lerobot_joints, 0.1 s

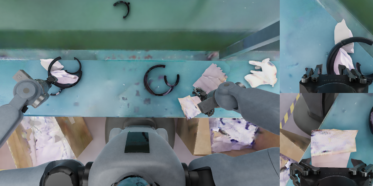R joints -101 -43 22 129 23 -3 -28, 193 -298 54, -18 10 -98, 87 48 -10, 102. L joints 156 -6 -102 -123 -151 9 -66, 292 427 61, 12 12 -99, 72 -70 1, 41. Camera 286 -14 1066, -4 1 -100, 0 -100 -1
{"right_j1.pos": -101.2, "right_j2.pos": -43.3, "right_j3.pos": 22.2, "right_j4.pos": 128.6, "right_j5.pos": 23.0, "right_j6.pos": -2.6, "right_j7.pos": -27.6, "right_grip.pos": 99, "left_j1.pos": 156.2, "left_j2.pos": -6.1, "left_j3.pos": -102.0, "left_j4.pos": -122.9, "left_j5.pos": -151.4, "left_j6.pos": 8.8, "left_j7.pos": -65.7, "left_grip.pos": 40}

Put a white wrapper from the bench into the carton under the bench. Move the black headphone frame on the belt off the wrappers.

{"right_j1.pos": -106.4, "right_j2.pos": -41.4, "right_j3.pos": 25.0, "right_j4.pos": 127.5, "right_j5.pos": 21.3, "right_j6.pos": -4.8, "right_j7.pos": -26.8, "right_grip.pos": 96, "left_j1.pos": 157.4, "left_j2.pos": -4.7, "left_j3.pos": -100.5, "left_j4.pos": -121.2, "left_j5.pos": -150.2, "left_j6.pos": 7.9, "left_j7.pos": -63.5, "left_grip.pos": 34}
